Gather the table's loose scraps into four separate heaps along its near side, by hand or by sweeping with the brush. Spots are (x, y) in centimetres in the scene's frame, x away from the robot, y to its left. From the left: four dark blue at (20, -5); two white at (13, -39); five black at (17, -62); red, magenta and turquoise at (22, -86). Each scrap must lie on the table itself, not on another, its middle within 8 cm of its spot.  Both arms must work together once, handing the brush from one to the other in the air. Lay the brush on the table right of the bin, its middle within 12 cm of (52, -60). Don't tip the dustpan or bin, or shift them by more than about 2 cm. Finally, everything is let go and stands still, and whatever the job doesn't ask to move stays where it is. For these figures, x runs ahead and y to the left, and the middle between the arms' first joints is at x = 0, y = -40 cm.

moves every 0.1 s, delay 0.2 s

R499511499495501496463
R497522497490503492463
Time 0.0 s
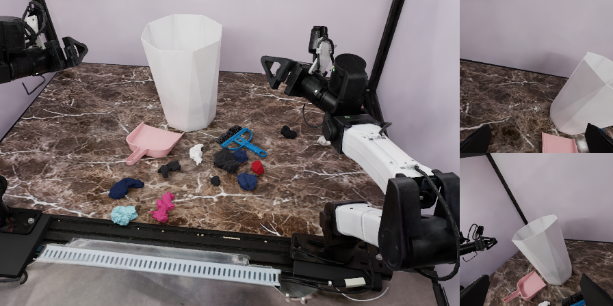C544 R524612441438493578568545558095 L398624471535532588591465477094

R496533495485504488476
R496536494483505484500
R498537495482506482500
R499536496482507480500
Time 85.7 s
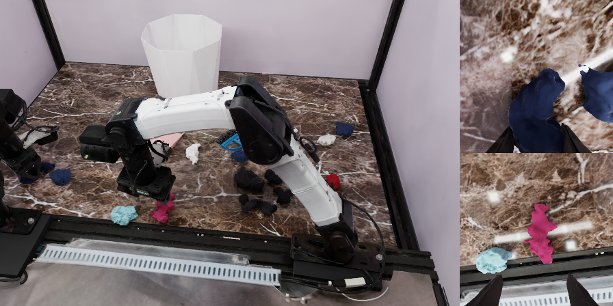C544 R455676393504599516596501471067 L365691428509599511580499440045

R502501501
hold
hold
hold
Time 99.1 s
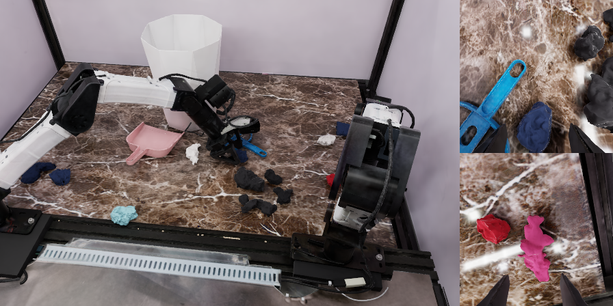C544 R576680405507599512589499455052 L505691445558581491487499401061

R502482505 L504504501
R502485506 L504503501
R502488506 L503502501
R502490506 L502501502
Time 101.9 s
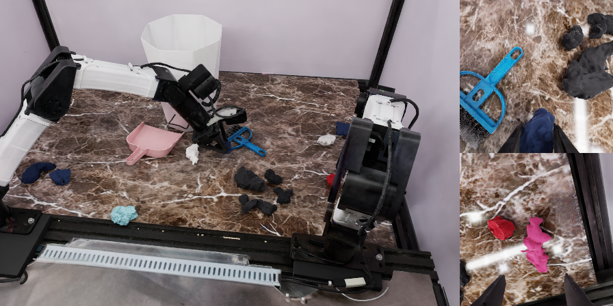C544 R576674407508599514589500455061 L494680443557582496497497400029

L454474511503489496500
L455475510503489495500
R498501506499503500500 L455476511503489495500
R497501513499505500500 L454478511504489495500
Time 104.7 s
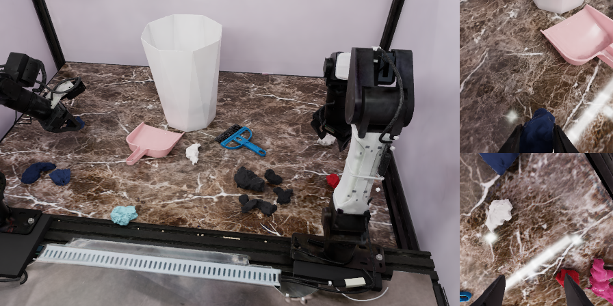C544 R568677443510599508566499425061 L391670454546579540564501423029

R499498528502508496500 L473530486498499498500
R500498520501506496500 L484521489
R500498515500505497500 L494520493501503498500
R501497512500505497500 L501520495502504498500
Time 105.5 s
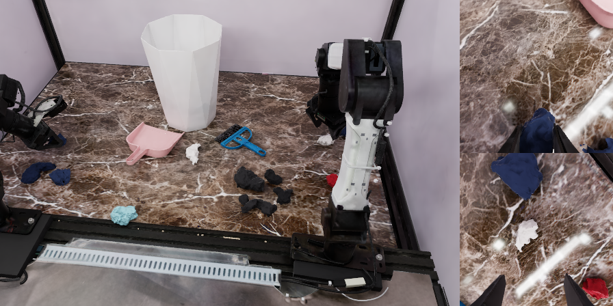C544 R566677455512599509557501418061 L378684451542581540569499428029

R501499508500502497500 L502512497501502498500
R501498508500502497500 L501512496
R501498509500502497500 L501512495
R501498509500502497500 L501512494
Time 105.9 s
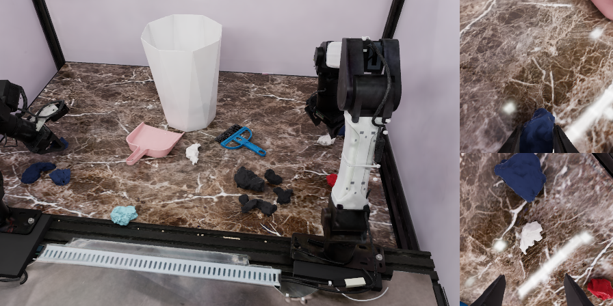C544 R566677456512599509556501417061 L378687452542581541569500428029

R501498507500501497500 L502509494
R501499505500501497500 L502506494
R501499504500500496500 L502504494
R501499504500500496500 L502504493
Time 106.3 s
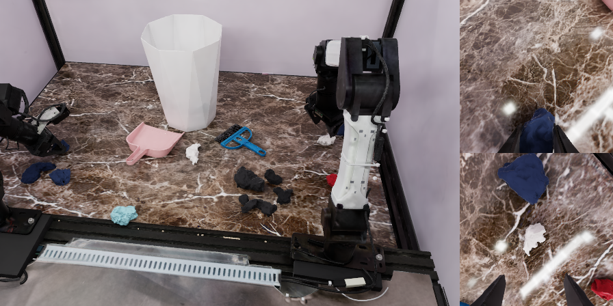C544 R566677457512599509554501416061 L378689452542581541570500428029

R502498504500500497500 L502504492
R502499504 L502504492
R503499502 L501502495
R502499501 L501501497
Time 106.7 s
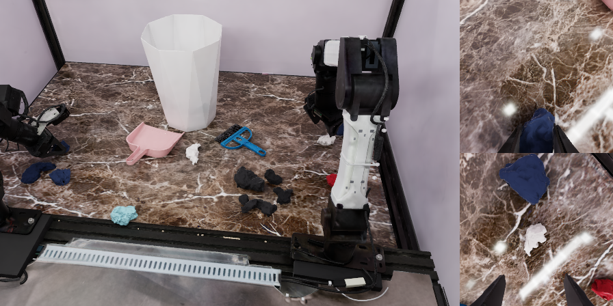C544 R566677458514599509554500416061 L378690451543580541569500428029

hold
hold
hold
hold
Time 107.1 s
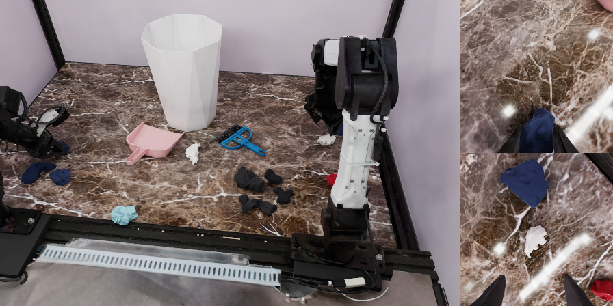C544 R566676458515598509554499416061 L378690451545580541568499427029

R507511504 L500500499499499500516
R514522508499500501500 L500500499499499500516
R514529509 L500486499499499500512
R513530509 L500475499
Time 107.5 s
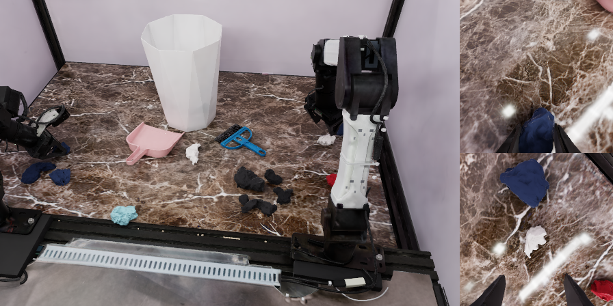C544 R566677458515599508554498416061 L378690451545580541568499427038

R509524508 L500467500
R505520505502498502500 L500463505
R504517501 L500474502
R503517499 L500481499
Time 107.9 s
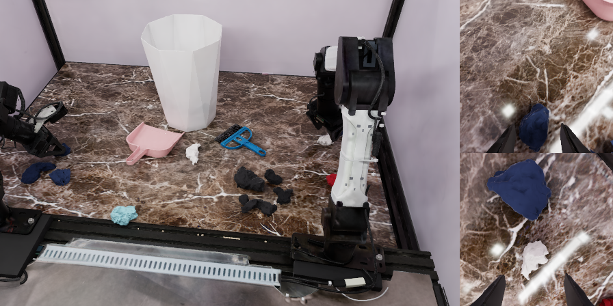C544 R569684461515599506553497416061 L378685450545580541568499427044

R502516498 L500483498
R501516497 L500480501
R501515497 L500478504
R501515497 L500479504
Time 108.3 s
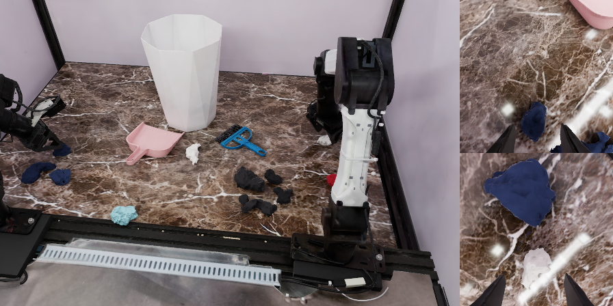C544 R570687461516599507554497416061 L378681450545581539568498427044

R501514497 L500481504
R501514497 L500481504
R501513496 L500481504
R501511496 L500484504
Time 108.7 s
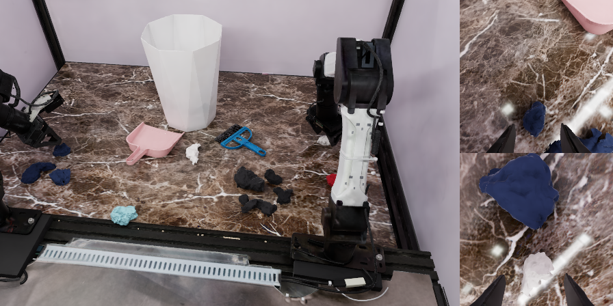C544 R570690462516599507554498416061 L378678450545581539568498427044

R501510496 L500486504
R501509496 L500489504
R501508496 L500489505
R501507496 L500488506503499500500
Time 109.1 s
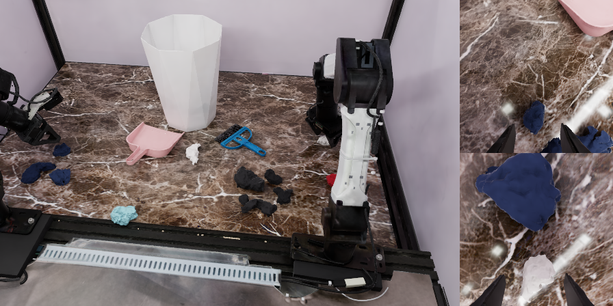C544 R570691462516599507554498416061 L378676449545581538568497427044

R500504499 L500488506503499500500
L500490505503499500500
L500494503
hold
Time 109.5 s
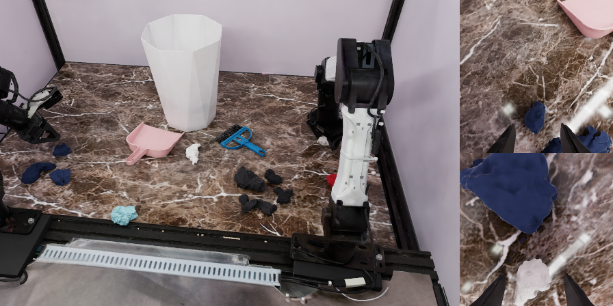C544 R570693461514599507555498416061 L378674450545580540568498427044

hold
hold
R500500499500501499460
R500500499500500499460
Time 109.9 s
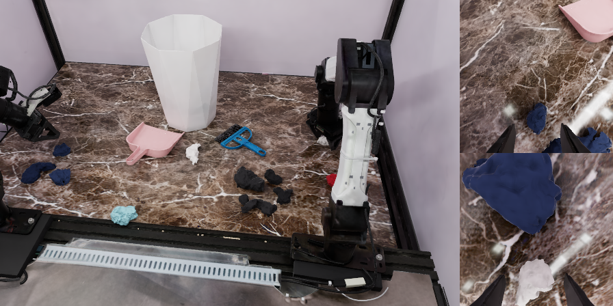C544 R570693461513599507555499416061 L378673451545580541569499427044

R500500499500500499460
R500499500500501499474
R500499500500501500475
R501499500500501500474
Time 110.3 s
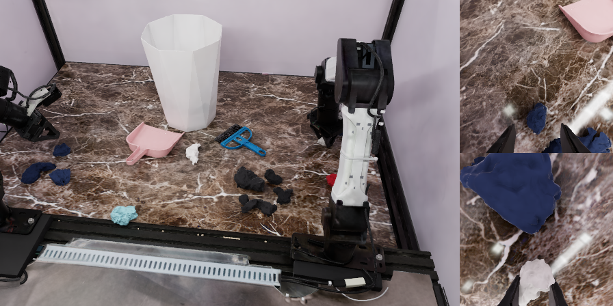C544 R570693461513599507555499416026 L378673451545580541569499427044

R499477499500498500504
R496456497500495500500
R481443492501491499500
R467432488503487500500
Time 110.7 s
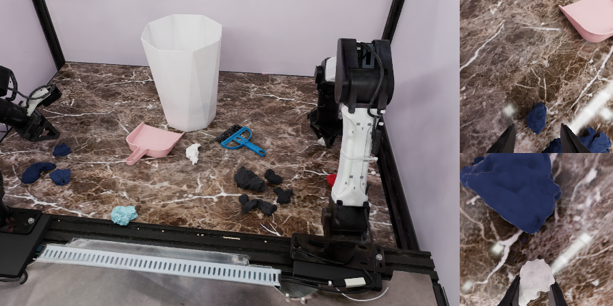C544 R570693460513599506555498416026 L378673451545580541569499427044

R456441484504486500500
R453455481502486500500
R458471480501488500500
R460482477499490499500
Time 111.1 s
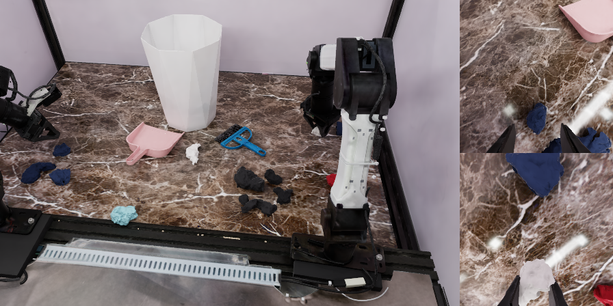C544 R561679457512599509564499423026 L378673451545580541569499427044

R460487475500491499500
R460487475500492499500
R460487476501492500500
R461487477502493500500
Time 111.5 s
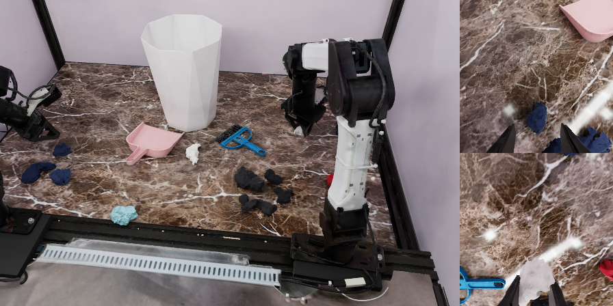C544 R547675451511599510573498432026 L378673451544580541569499427044

R462489477502493499500
R462490477502493499500
R462490478502493499500
R463490478502493500500
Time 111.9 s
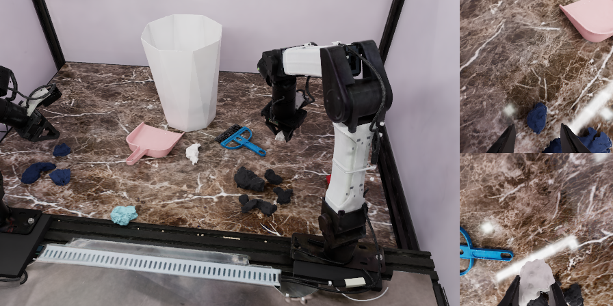C544 R534675445510599511580498440026 L378673451544580541569499427044

R463489477502493500500
R462489477502493500500
R463489478502493500500
R462489479502493500500
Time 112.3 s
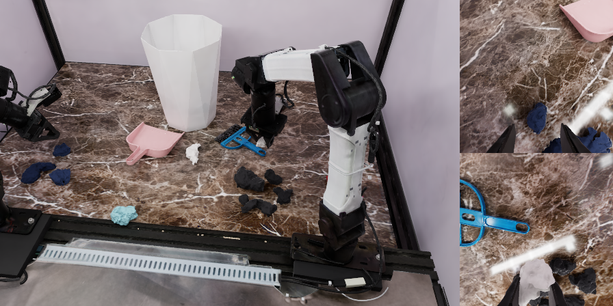C544 R521675439509599512586498449026 L378673451544580541569499427044

R461489481502493500500
R460489483502493500500
R458490484502493499500
R459493483501493499500
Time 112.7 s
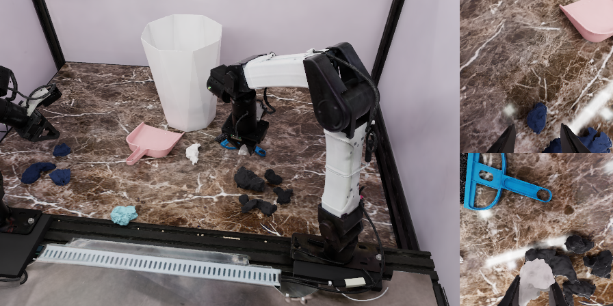C544 R508674431507599513591499458026 L378673451544580541569499427044

R460493483501493499500
R460494483501493499500
R460495483501493499500
R460496483501493499500
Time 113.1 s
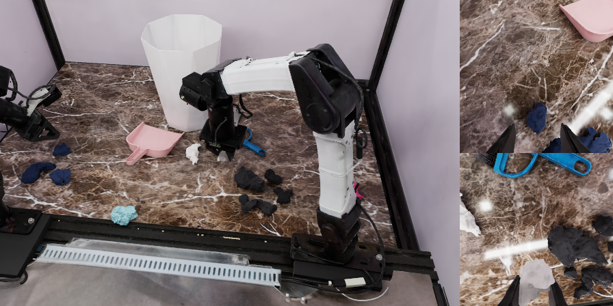C544 R495674425506599514595499468026 L378673451544580541569499427044

R461503482501492499500
R462508482502492499500
R464511484502492500500
R470517490502493501500
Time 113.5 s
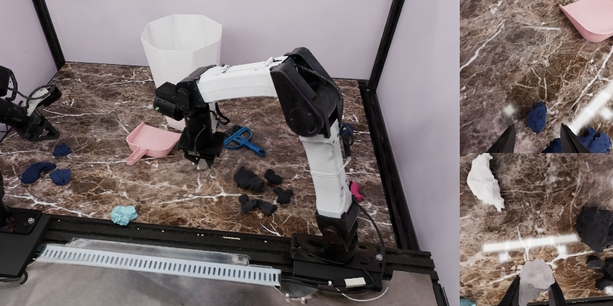C544 R482676419505599514597498477026 L378673451544580541569499427044

R475518496503494502500
R480517501503495503500
R485511502503496503500
R490511501502497502500
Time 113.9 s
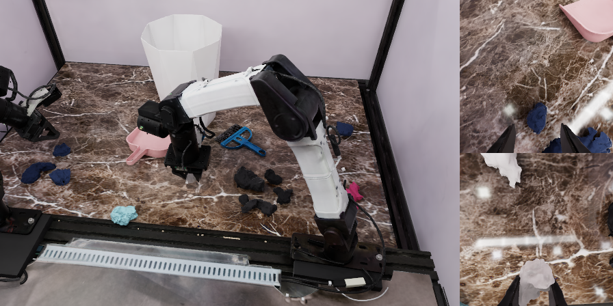C544 R475683415506599513599496484026 L378673451544580541569499427044

R494512500502497501500
R496513499
R497513499
R497511499
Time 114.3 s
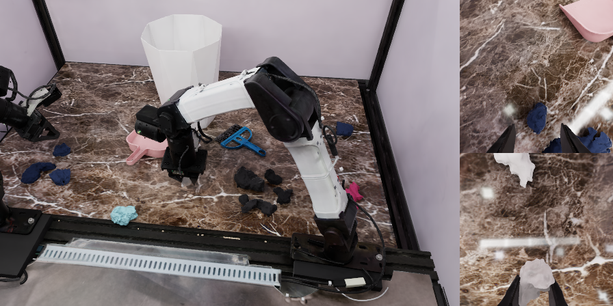C544 R473686415503599514599499485026 L378673451544580541569499427044

R496510499
R497510499
R497510499
R497507499
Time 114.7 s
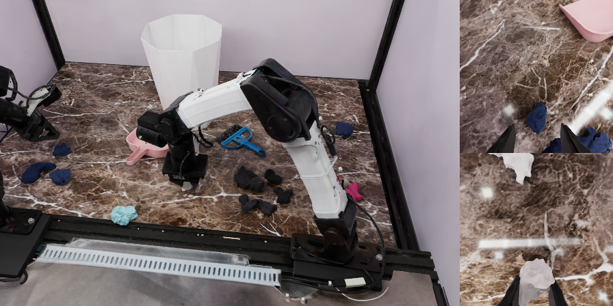C544 R473690415503599515599499485026 L378673451544580541569499427044

R497504499
R497502499
R498501499
R498501499
